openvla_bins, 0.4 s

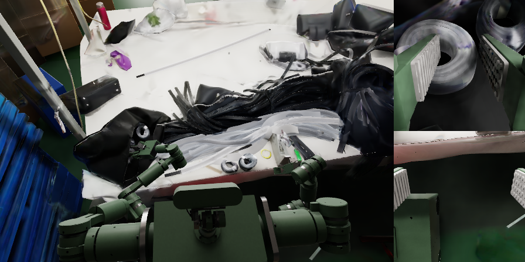R 443 209 1212, -2 27 96, 100 -4 4, 85. L -378 114 1376, -76 8 64, 34 -79 51, 37. Camera 1277, -1 -54 -84

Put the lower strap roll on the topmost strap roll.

128 128 128 128 128 128 255 128 128 128 128 128 128 0
